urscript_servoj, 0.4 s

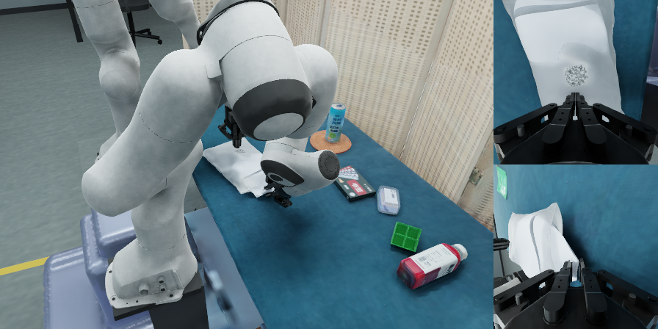R joints 120 -34 -119 -154 32 159 -89, 348 -92 29, -13 65 -75, 15 -73 -66, 10. L joints -8 -7 -15 -166 -6 159 28, 319 123 81, -1 0 -100, -100 1 1, 1. Camera -20 -835 777, 29 73 -61, 93 -36 0
servoj([2.0882, -0.5920, -2.0741, -2.6943, 0.5598, 2.7767, -1.5551]) # right
rq_move(224) # right
servoj([-0.1475, -0.1213, -0.2557, -2.8968, -0.1052, 2.7709, 0.4915]) # left
rq_move(251) # left

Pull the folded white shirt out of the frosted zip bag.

servoj([2.2020, -0.4456, -2.0596, -2.7407, 0.5635, 2.8722, -1.4221]) # right
rq_move(254) # right
servoj([-0.1424, -0.0975, -0.2589, -2.8993, -0.0883, 2.7972, 0.4792]) # left
rq_move(254) # left
